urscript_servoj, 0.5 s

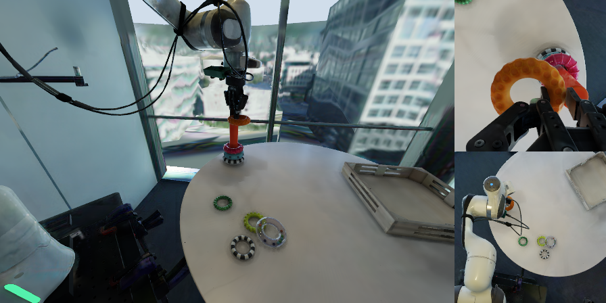R joints -1 20 7 -96 -1 116 17, 655 60 238, 0 3 -100, 16 99 3, 25. Camera 212 -430 424, 56 68 -47, 77 -64 -1
servoj([-0.0192, 0.3543, 0.1145, -1.6832, -0.0118, 2.0319, 0.2903])
rq_move(181)

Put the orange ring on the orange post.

servoj([0.0544, 0.4707, 0.1220, -1.5127, -0.0597, 1.9721, 0.3832])
rq_move(254)
